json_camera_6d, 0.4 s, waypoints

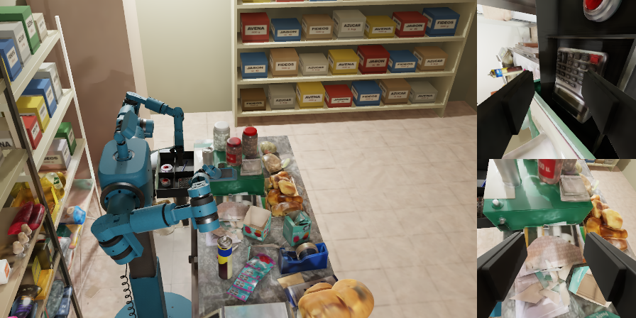R -61 85 2026, 20 14 97, 98 -7 -19, 52. L -313 17 2374, 9 95 -31, -8 31 95, 44. Camera 1530, 0 -81 -58
{"right": {"position": [-0.061, 0.085, 2.026], "rotation": [-0.042, -0.988, 0.152, 0.980, -0.070, -0.187], "gripper": 0.052}, "left": {"position": [-0.313, 0.017, 2.374], "rotation": [-0.993, 0.066, -0.101, -0.075, 0.313, 0.947], "gripper": 0.044}}

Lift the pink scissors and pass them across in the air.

{"right": {"position": [-0.015, 0.283, 2.017], "rotation": [0.468, -0.757, 0.455, 0.863, 0.283, -0.418], "gripper": 0.051}, "left": {"position": [-0.313, 0.017, 2.374], "rotation": [-0.993, 0.066, -0.100, -0.074, 0.314, 0.946], "gripper": 0.043}}
